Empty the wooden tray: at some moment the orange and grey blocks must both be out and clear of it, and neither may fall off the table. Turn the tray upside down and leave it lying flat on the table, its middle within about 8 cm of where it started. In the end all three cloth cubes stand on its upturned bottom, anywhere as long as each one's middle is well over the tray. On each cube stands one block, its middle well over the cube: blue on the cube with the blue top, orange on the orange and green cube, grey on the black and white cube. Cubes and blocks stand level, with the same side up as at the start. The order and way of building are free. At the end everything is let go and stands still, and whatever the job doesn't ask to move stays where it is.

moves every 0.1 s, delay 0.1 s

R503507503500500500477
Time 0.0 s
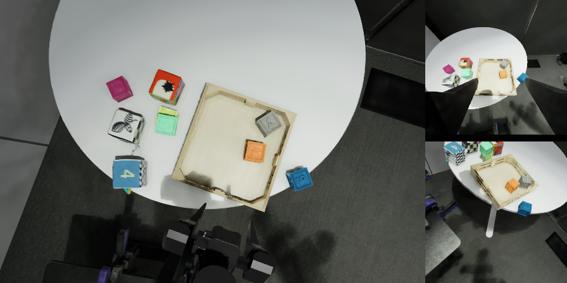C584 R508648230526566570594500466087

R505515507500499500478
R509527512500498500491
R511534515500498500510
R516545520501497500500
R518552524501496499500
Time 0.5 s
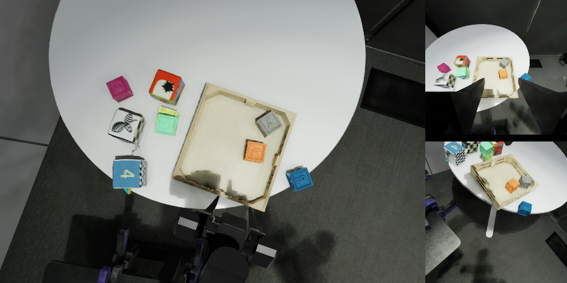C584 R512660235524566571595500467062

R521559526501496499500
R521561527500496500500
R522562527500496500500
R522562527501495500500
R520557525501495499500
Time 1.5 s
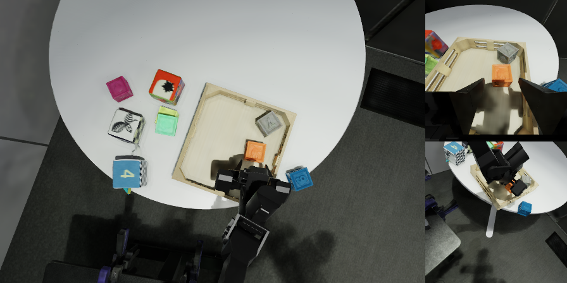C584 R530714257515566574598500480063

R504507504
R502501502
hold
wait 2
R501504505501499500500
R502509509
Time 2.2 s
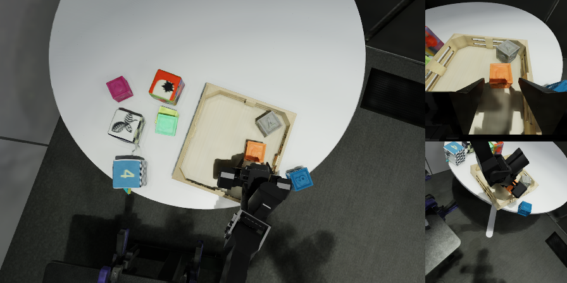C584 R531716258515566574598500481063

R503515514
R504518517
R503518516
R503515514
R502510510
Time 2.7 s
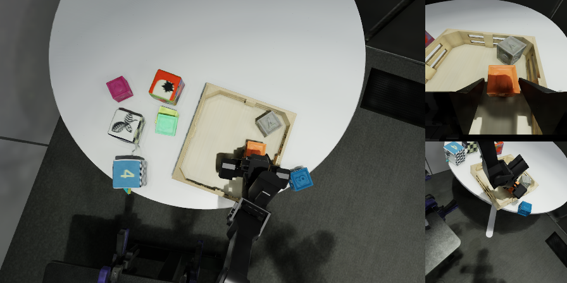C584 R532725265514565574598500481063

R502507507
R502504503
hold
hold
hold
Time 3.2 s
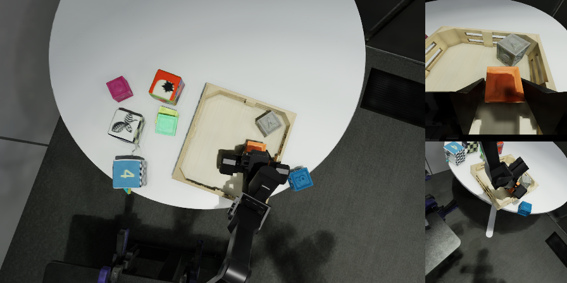C584 R532727267514565574598500482063

hold
R500500500500500500472
R500499500500500500472
R500500500500500500484
R500500500500500500492
R500500500500500500492
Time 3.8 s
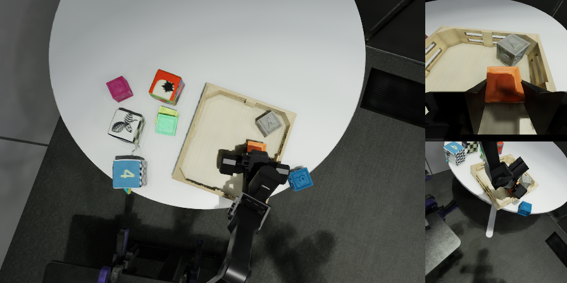C584 R532727267514565574598500481044

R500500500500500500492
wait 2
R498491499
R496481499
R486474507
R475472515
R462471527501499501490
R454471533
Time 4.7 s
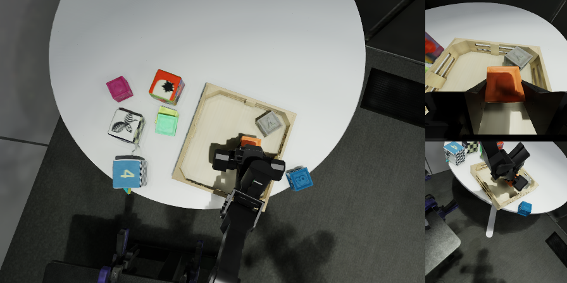C584 R526717271514566574598500482044

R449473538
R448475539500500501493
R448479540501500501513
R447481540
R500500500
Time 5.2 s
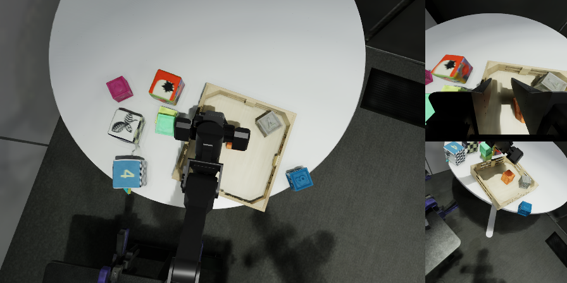C584 R500705291513565575598500483034

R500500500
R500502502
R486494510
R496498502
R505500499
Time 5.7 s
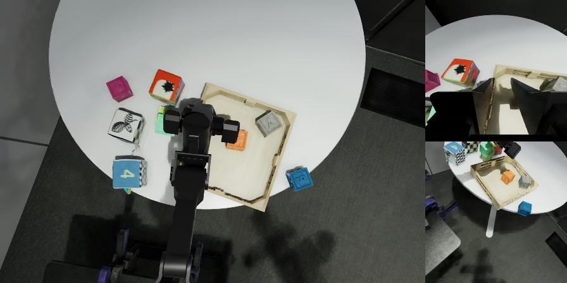C584 R497704293513565575598501482033

hold
hold
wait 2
R504501494500500500540
R508501490501500500540
R515502482501502500528
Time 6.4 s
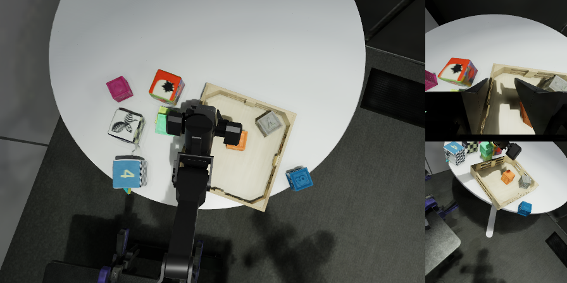C584 R499705291513565575598500482058

R520503476501503500507
R525507469499507500500
R530510465498510500500
R527517466501505499500
R523524469504499499500
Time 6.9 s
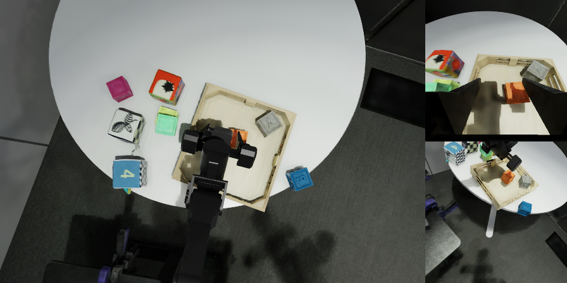C584 R510708277521565573596500473077

R516525476505494499500
R511521482505493499500
R507515488504494499500
R504511491503496499500
R502505496
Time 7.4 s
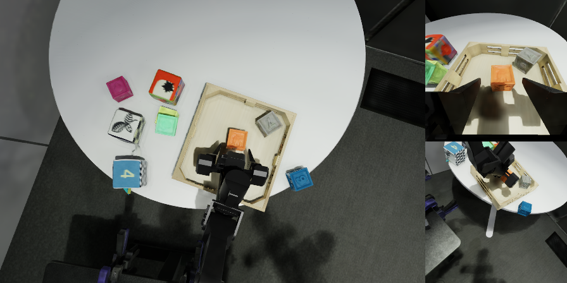C584 R517718267515558580598501481077

R500502499
hold
hold
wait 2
R502506503
R504510508
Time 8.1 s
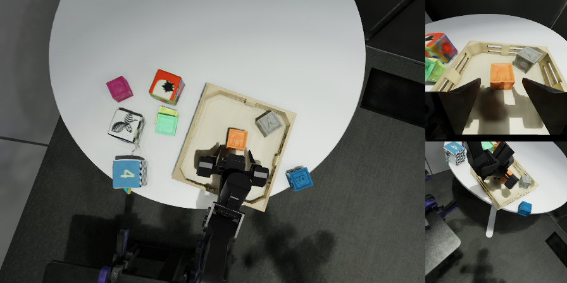C584 R517718267514558580598501482077

R504516514
R505519517
R504517517
R503514515
R501510511
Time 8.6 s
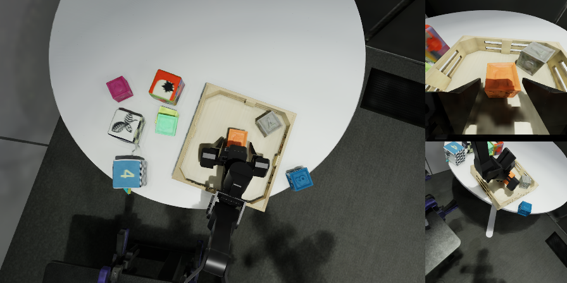C584 R519726274514558580598501482077

R501507508
R501504503
hold
hold
hold
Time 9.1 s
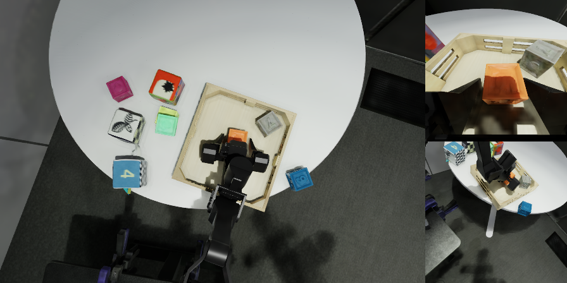C584 R519729276514558580598501482077

R499501500499500499460
R499500500499500499460
R500500500500500500473
R501499500500500500491
R500500500500500500492
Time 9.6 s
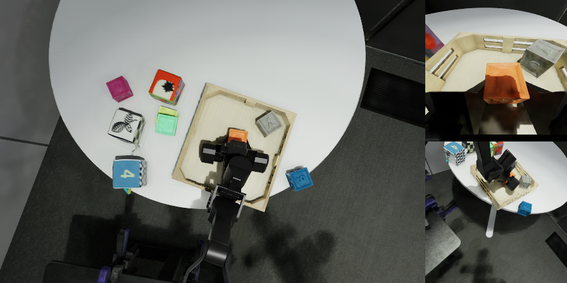C584 R519729276515558580598500482044

R500500500500500500492
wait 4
R498491500
R497481500
R487474508500499500490
R478471515500498500490
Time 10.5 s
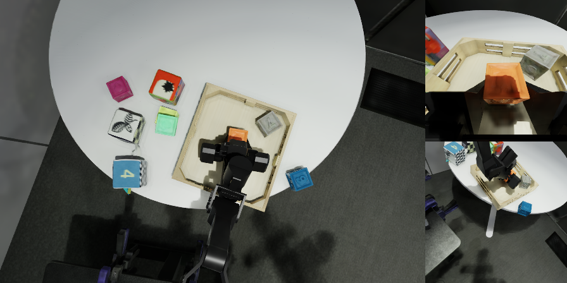C584 R518723277514558580598500482044

R466467526500497500490
R460465533501497500490
R454466537
R453467538500500501490
R449478538500506502490
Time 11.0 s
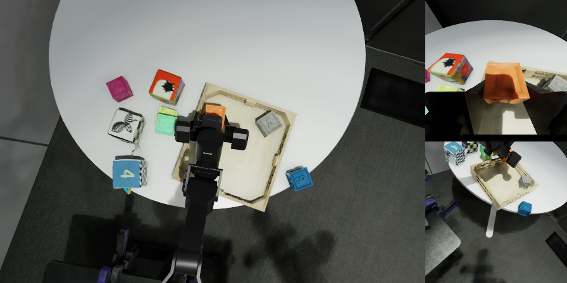C584 R500708292511558581599500486044

R447488539500510502490
R450496536500510501490
R453498532500507501490
R465499525500504500490
R470499521500502500490
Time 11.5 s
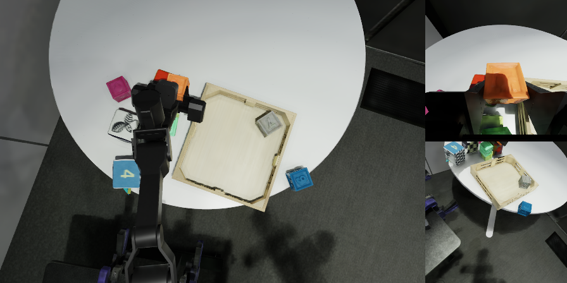C584 R475704310521558579597500474044

R480499515
R487500509500502500490
R494501504
R498499502
hold
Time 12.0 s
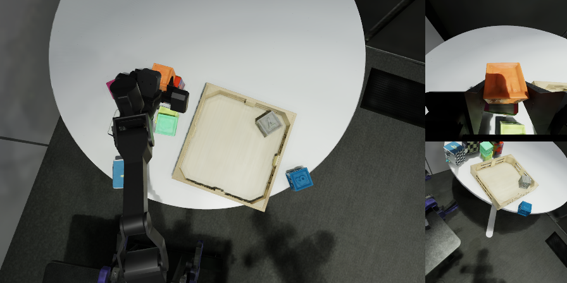C584 R467704315523558578596500472044

hold
hold
R499504500
R499509501
R499513501
R499513500
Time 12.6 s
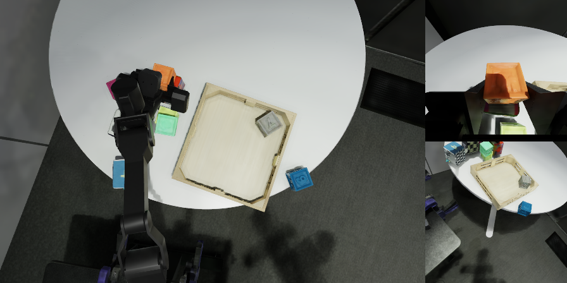C584 R467707316523558578596500472044

R499509500
R500506500
R500503500
hold
hold
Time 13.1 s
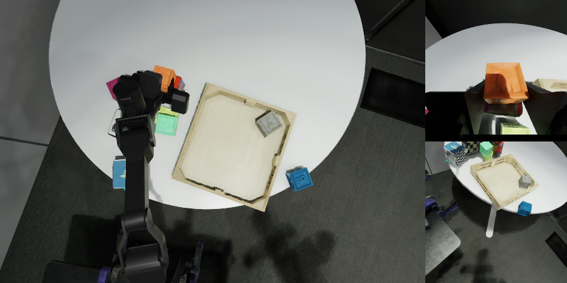C584 R467709316523558579596500472044

hold
hold
R500500500500500500533
R500501500500500500533
R500500500500500500524
R500500500
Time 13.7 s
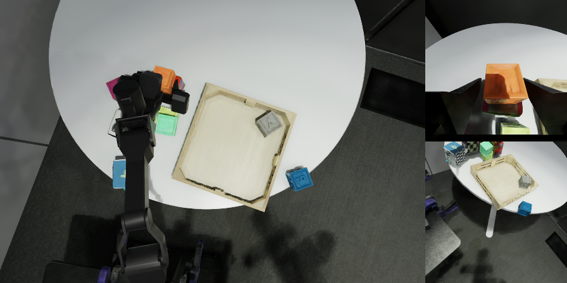C584 R467709316523558579596500472076

hold
hold
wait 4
R498494494
R496488488
R498480479499501501500
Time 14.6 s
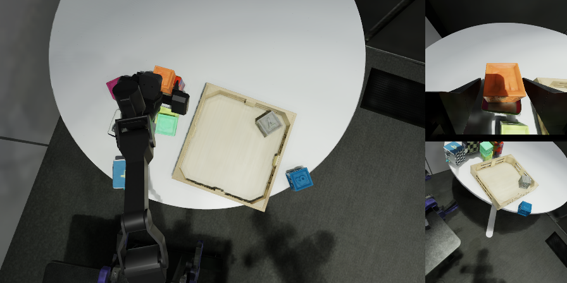C584 R466707313523558578596499472076

R499474473
R520475469495507502500
R541479468492513504500
R559495471487519507500
R566509475485522509500
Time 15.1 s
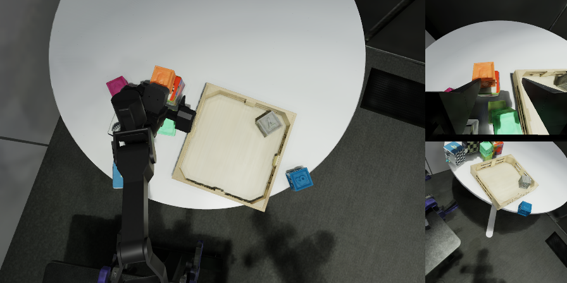C584 R479696300532567568590501457076

R566519478487521508500
R565524479490519507500
R565526480493518506500
R566525480494517505500
R561522483496515504500
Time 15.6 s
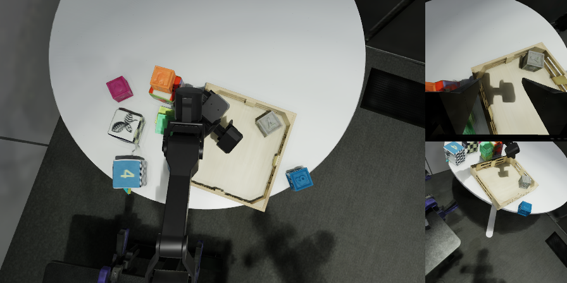C584 R509706290542580544572500431076

R555520484496514503500
R544515487497511503500
R535513489498509502500
R524508493499506501500
R516506496500504501500
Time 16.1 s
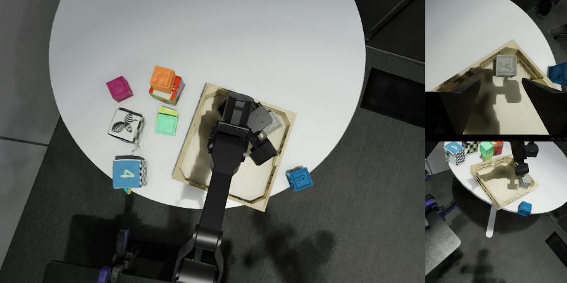C584 R533714282546584530555499417076

R508502498
R503501499
R500500500
hold
hold
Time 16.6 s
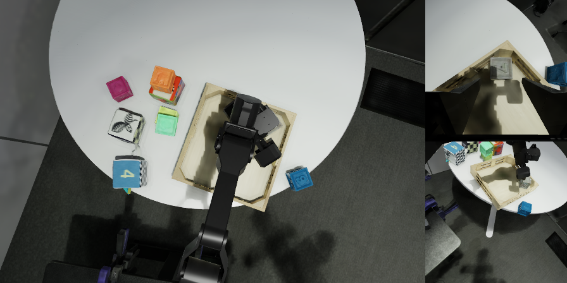C584 R535715282546584529554499416076

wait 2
R503506501
R504513503500499500500
R508522505
R510526506
R510524507
R508521506
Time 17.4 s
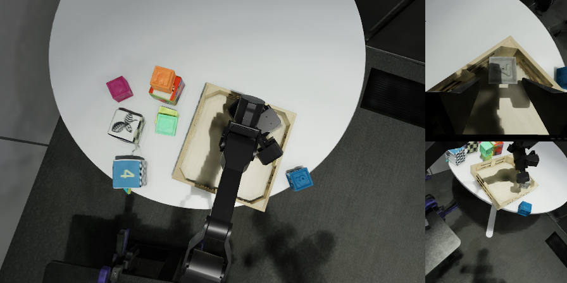C584 R539724284546584529554500416076

R506514505
R504511503
R502505501
hold
hold
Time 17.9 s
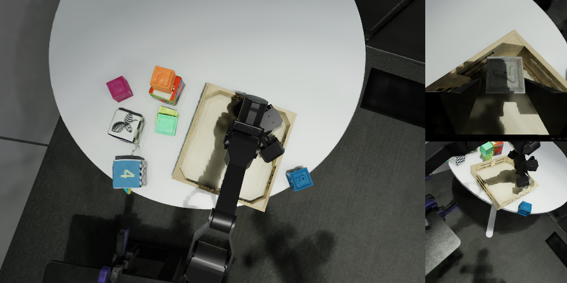C584 R540729285546584529554500416076

hold
hold
R500501500500500500460
R500501500500500500460
R500501500499500500473
R500501500500500500491
